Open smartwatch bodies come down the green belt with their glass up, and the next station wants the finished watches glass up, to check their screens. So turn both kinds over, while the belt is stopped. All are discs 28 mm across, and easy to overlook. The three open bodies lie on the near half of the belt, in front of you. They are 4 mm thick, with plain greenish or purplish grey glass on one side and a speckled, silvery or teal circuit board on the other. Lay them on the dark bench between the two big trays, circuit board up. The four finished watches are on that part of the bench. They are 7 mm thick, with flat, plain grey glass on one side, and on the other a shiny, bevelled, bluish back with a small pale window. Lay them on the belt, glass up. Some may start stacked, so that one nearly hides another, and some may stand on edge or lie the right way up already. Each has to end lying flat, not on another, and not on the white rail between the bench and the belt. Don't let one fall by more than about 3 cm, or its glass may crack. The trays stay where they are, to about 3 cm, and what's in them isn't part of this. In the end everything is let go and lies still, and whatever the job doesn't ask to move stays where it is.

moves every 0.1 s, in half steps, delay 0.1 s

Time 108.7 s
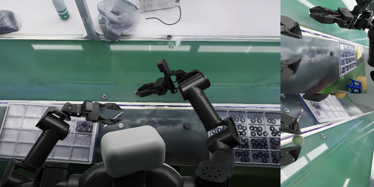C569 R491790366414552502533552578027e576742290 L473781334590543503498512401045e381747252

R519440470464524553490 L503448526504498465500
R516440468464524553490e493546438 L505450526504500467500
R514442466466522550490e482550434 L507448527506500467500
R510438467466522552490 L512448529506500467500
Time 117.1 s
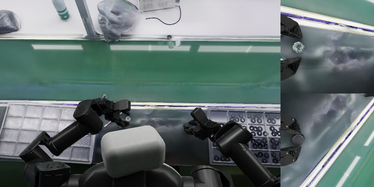C569 R556807326466587537573500569027e612725233 L480810335550587499498500400045e393749276

R512482486
R519482478
R517490478
R510496485
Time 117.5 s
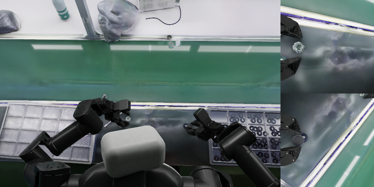C569 R558804324466586537573500569027e613723230 L480810335550587499498500400045e393749276

R505500491
R500500496
hold
hold
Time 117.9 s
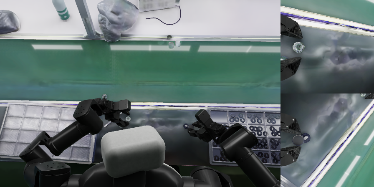C569 R559804323466587537573500569027e613722229 L480810335550587499498500400045e393749275

hold
R498488502 L500488500503502490500
R497474506 L500474502504502481500
R489458542 L491450507506500465500
R480450571 L491426511510500448500
R475460598 L478418519511496444500
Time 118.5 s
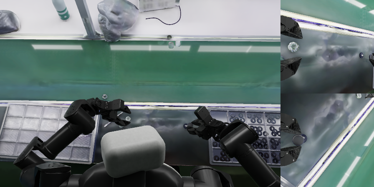C569 R558799326466587535573501569027e613723234 L482801336567574499495504400045e389749269

R472474606 L476418521509496444500
R471490608 L477418523509498444500
R467498609 L477418523507498445500
R466514603 L479418525507498445500e540532479
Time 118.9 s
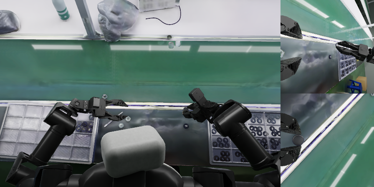C569 R553796346466587536573500569027e610729254 L480782339592540503498513401045e386750258

R467526599 L481418526509500444500e555538491
R473540580 L485418528509498442500
R480548565 L483420528507498443500
R488550536 L487436524506500451500
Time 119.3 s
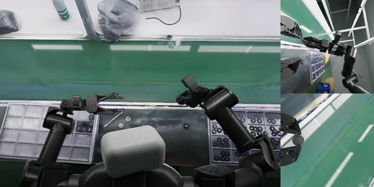C569 R547802364466586537573499569027e602734270 L477764343600499503504519402045e396756257

R494542517 L490452521507498461500
R501528506 L493470513505498475500
R500514502 L497484508501500488500
R500504502 L497492504
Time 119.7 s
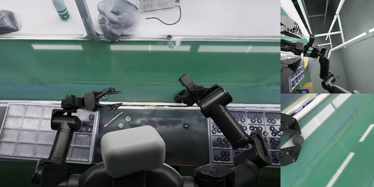C569 R546809367466587536573500569027e599736273 L475755346597475503508522403045e404760260

L498496502
hold
hold
R500500500500500500518
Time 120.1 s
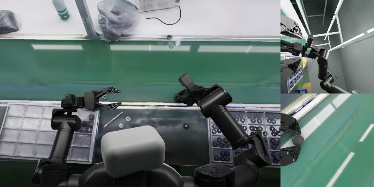C569 R546809368466587536573500569027e599737273 L475754346597474503509522403045e405760261

R500500500500500500518
R502484496500496500515
R503470490500494500506
R513456454500490500500
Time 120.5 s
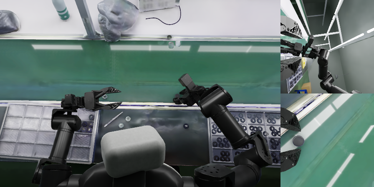C569 R546808367465587536571500570043e600735271 L475754346597474503509521403045e405760261

R519450419500484500500
R527466392500482498500
R526482382500482498500
R527500376498484498500
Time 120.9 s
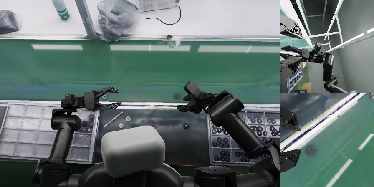C569 R549799351461586532563499577044e610726261 L475754346597474503509521403045e405760261

R528506380498484498500e549408418
R524514398496486498500e536410443
R518518417496488498500
R514516448498492498500
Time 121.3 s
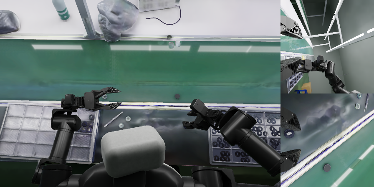C569 R553799331457586529555499584044e619709248 L475754346597474503509521403045e405760261

R512518464496494497500
R506512481e502488502
R503504494
hold
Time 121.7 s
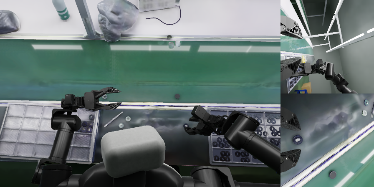C569 R555801325457587526552500586044e621699248 L475754346597474503509521403045e405760261

hold
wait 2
R500514500
R500528500
R496538500
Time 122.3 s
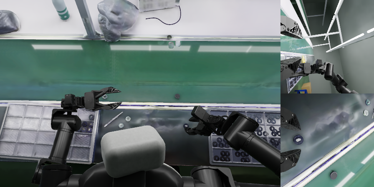C569 R555803325458587526551500586044e621702247 L475754346597474503509521403045e405760261

R498538502
R498528500
R500518500
R502508502
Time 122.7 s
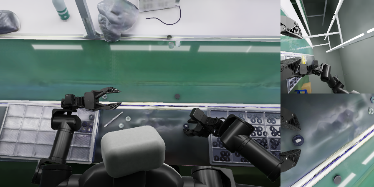C569 R554809325457587526552500586044e619711245 L475754346597474503509521403045e405760261

hold
hold
hold
R500500500500500500472 L498500500
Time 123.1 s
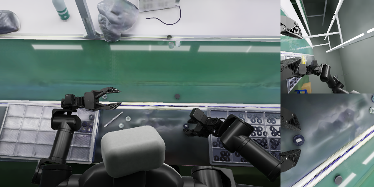C569 R555810325457587526552500586044e619712245 L475754346597474503509521403045e405760261

R500500500500500500472 L496500498
R500498500500500500479 L500500498
R500500498500502500490 L504500498
R496486500495504509490 L512502499
